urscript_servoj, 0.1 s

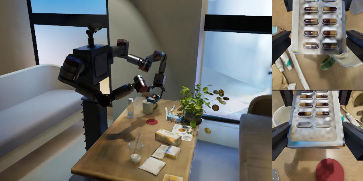R joints 155 -87 -103 -54 54 85 -46, 456 37 151, 11 71 -70, 99 -17 -1, 71. L joints 11 85 -40 -50 -78 88 45, 463 82 151, -8 -47 -88, -99 16 0, 81. Camera 936 -1680 880, -32 88 -34, 94 34 0
servoj([2.7006, -1.5250, -1.7966, -0.9428, 0.9404, 1.4848, -0.8010]) # right
rq_move(36) # right
servoj([0.1928, 1.4901, -0.7011, -0.8685, -1.3637, 1.5279, 0.7894]) # left
rq_move(5) # left

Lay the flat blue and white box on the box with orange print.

servoj([2.7005, -1.5250, -1.7956, -0.9428, 0.9404, 1.4866, -0.8010]) # right
rq_move(49) # right
rq_move(0) # left
